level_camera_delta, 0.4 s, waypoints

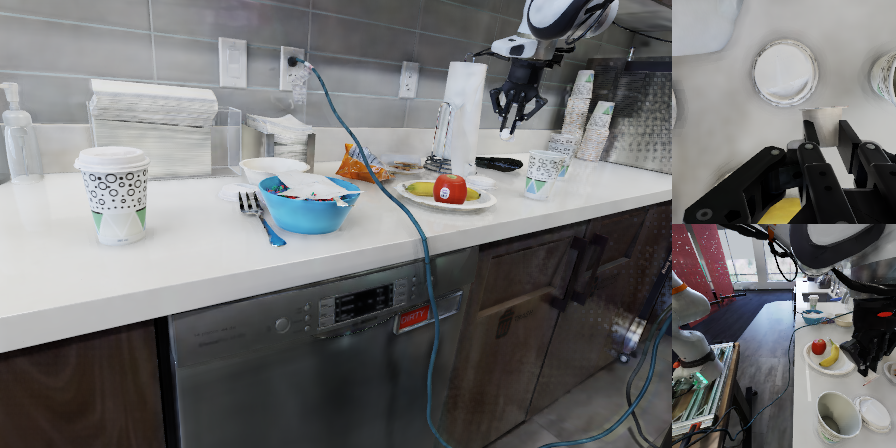R 442 80 1006, 1 98 22, 80 12 -58, 21. Camera 247, 3 35 94, 100 -9 0

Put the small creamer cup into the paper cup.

R584494477478530504487
